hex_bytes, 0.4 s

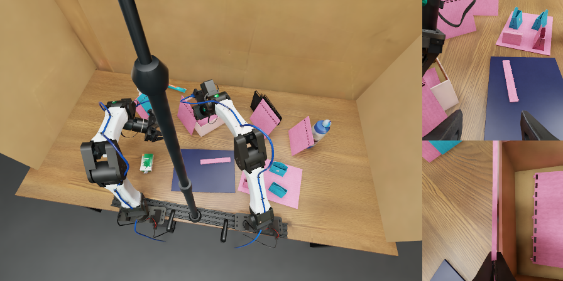R -63 863 592, -51 82 25, 78 32 53, 2. L -166 783 451, 90 44 1, 1 1 -100, 46. Camera 1003, 1 89 46, 100 -1 0

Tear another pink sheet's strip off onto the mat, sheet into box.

8406756D48ED8C9663FFF800800800800800800851
